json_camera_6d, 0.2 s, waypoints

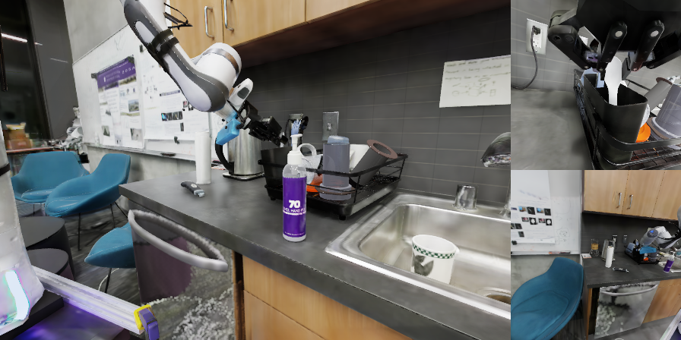R 79 -89 764, 79 51 32, 42 -8 -90, 31. Camera 240, -3 -98 -19
{"arm": {"position": [0.079, -0.089, 0.764], "rotation": [0.438, -0.855, 0.279, 0.420, -0.081, -0.904], "gripper": 0.031}}

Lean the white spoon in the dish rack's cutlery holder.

{"arm": {"position": [0.078, -0.089, 0.764], "rotation": [0.437, -0.855, 0.279, 0.419, -0.081, -0.904], "gripper": 0.050}}
